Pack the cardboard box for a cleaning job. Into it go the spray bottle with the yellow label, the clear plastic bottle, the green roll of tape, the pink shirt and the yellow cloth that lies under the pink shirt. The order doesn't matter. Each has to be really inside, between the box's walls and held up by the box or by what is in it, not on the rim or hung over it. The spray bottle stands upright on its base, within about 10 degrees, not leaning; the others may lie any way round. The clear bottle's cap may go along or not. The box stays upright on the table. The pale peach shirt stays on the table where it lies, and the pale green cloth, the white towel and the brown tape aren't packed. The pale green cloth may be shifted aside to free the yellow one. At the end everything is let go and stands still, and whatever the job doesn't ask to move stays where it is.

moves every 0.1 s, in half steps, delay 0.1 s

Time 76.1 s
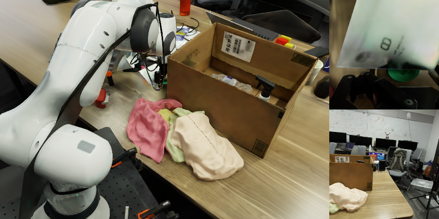C545 R493708500500600500556500583079e463580403

R500498500500500500460
R500498500500500500460
R500498500500500500460
R500498500500500500460
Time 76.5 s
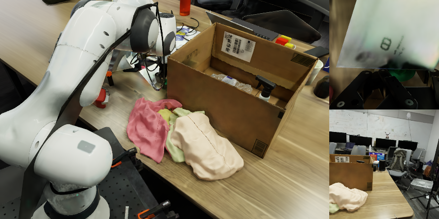C545 R493708500500600500556500583050e463580403

R500498500500500500460
R500498500500500500460
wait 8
R511486492493500491490
R522474485487500484490
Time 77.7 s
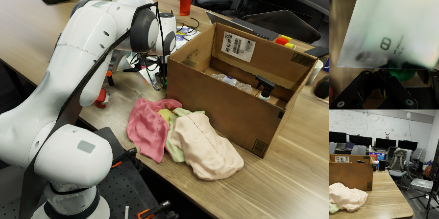C545 R493707500500600500556500583050e463580403

R522434487489500481490
R519400493491502483490
R510368499497504490490
R504348499499504494490
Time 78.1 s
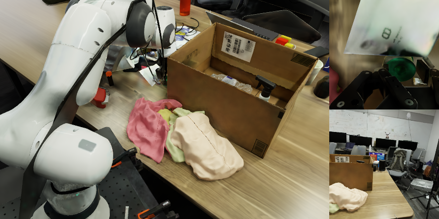C545 R495699499504600496555501583050e461575402

R499342496502504498490
R497342492
R493348491502502502490
R489350494
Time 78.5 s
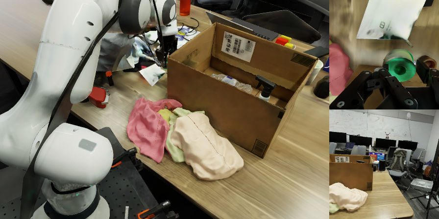C545 R496675500505600496556501583050e459564397

R487354496505502503490
R486354498505500505490
R496354499505500505490
R506354497505500505490
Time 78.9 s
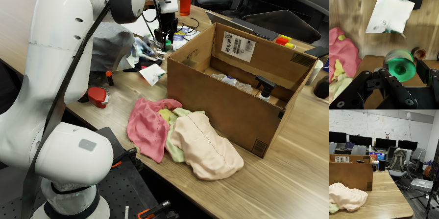C545 R495651499503600498556500583050e457554390

R540370486505502505490
R573386475505502503490
R594428468
R602462467502504502490
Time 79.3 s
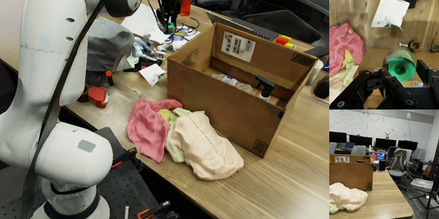C545 R499631495501600499557501582050e457548384

R597488470
R568500484
R566502484
R570502484502502500490
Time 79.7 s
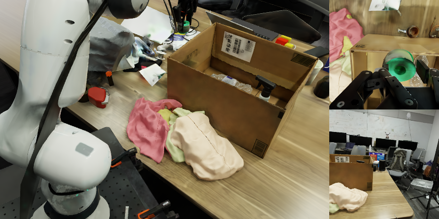C545 R513627488500600499558501582050e461547381

R582502478
R568502484
R572500481502504500490
R576500481
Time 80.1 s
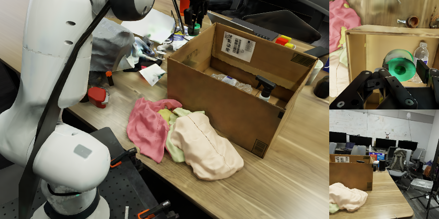C545 R523627483499600499559501581050e464547379

R586500477
R571502486502504498490
R575504485
R579506486
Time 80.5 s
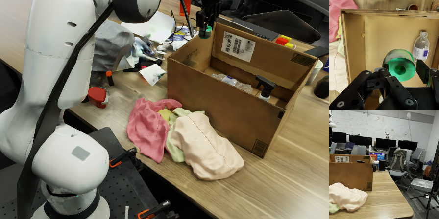C545 R533627477499600499560501580050e467547378

R588506483
R575508491502502498490
R577522491
R579536490502504498490
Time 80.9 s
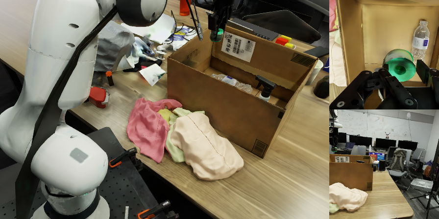C545 R542626471499600499561501579050e470548377

R585548487
R570542498
R562558507
R551574517
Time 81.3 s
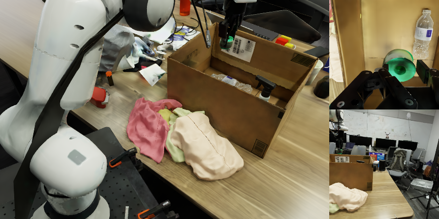C545 R551631466498600498562503578050e474550377

R547592517503500495490
R539578518
R531584516
R525588517503500495490
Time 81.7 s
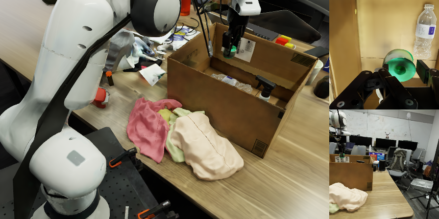C545 R555641465498600498562503578050e477554379

R521598517505500495490
R518582515503500495490
R516586514503500495490
R516590514503500495490
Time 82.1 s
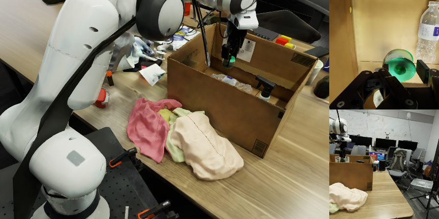C545 R555653466497600498562503578050e478557381

R516598514505500493490
R516582514503500495490
R516586514503500495490
R516590516503500495490
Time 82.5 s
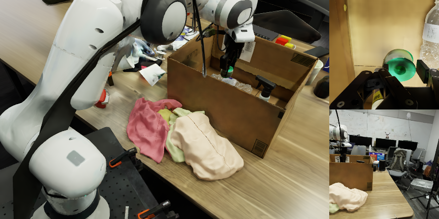C545 R555665466498600498562503578050e480560383

R516600516505500495490
R516584514503500495490
R516588514503500495490
R516590514503500495490
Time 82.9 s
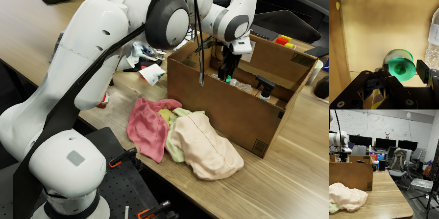C545 R555676465498600498562503578050e481565385

R516598516505500495490
R515584516505500495490
R515580516505500495490
R515572518503498495490
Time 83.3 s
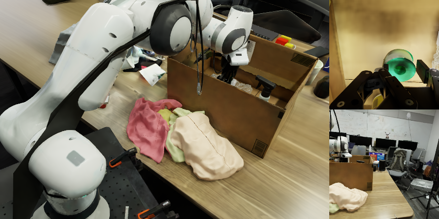C545 R555688465498600498562503578050e483570388

R515566518503498495490
R517560520505498495490
R518554524505500495490
R518542524505500495490
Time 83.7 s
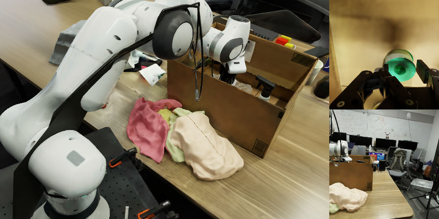C545 R555696464498600498562503578050e484574389

R518538524505500495490
R518534524505500495490
R518534524506500497490
R518536524
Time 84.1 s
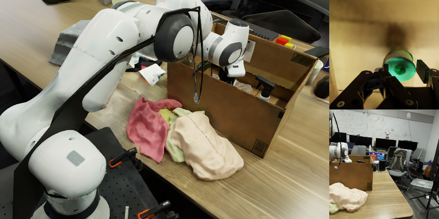C545 R555699465498600498562503578050e485576390

R518536524506500497490
R518534524505498495490
R518528524505498495490
R515522522505498495490
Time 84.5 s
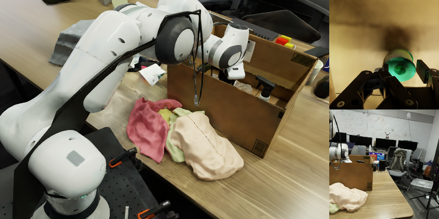C545 R555702465498600498562503578050e485578390

R515518522
R515516522
R513516522
R511516519
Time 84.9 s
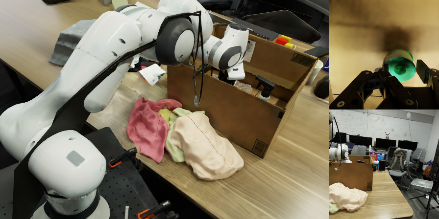C545 R556703465499600499562502578050e485579391

R508514513
R505508507
R505502503
hold
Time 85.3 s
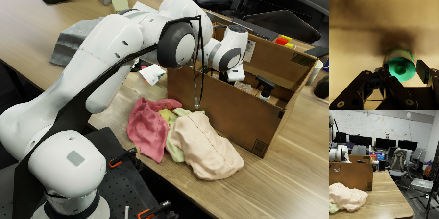C545 R557705468501600500562500579050e486582391

hold
R497498496
R495498497
R495498497
R495498497
R495498497
R495498497
R495498497
R495498497
R495498497
R495498497
R497498496
R497498496
R497498496
R497498496
R497496496
R498496498
R498496498
R498496498498500500524
